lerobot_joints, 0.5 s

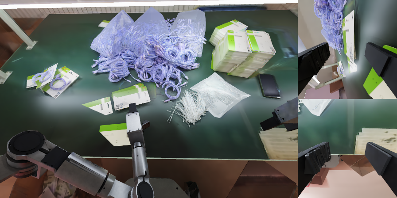R joints 129 -74 -53 -106 11 147 -8, 339 -443 136, -2 1 -100, 0 -100 -1, 72. L joints 22 105 11 -72 -8 110 -40, 411 71 72, 89 20 -41, -40 -8 -91, 72. Camera 194 -9 552, 52 3 -86, 2 -100 -2
{"right_j1.pos": 129.4, "right_j2.pos": -74.4, "right_j3.pos": -53.5, "right_j4.pos": -106.4, "right_j5.pos": 10.9, "right_j6.pos": 147.2, "right_j7.pos": -7.9, "right_grip.pos": 100, "left_j1.pos": 22.4, "left_j2.pos": 104.9, "left_j3.pos": 11.2, "left_j4.pos": -71.9, "left_j5.pos": -8.5, "left_j6.pos": 109.9, "left_j7.pos": -39.7, "left_grip.pos": 99}

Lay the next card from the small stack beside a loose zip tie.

{"right_j1.pos": 129.4, "right_j2.pos": -74.4, "right_j3.pos": -53.5, "right_j4.pos": -106.4, "right_j5.pos": 10.9, "right_j6.pos": 147.2, "right_j7.pos": -7.9, "right_grip.pos": 100, "left_j1.pos": 19.2, "left_j2.pos": 108.2, "left_j3.pos": 11.5, "left_j4.pos": -55.2, "left_j5.pos": -11.6, "left_j6.pos": 99.2, "left_j7.pos": -38.5, "left_grip.pos": 100}
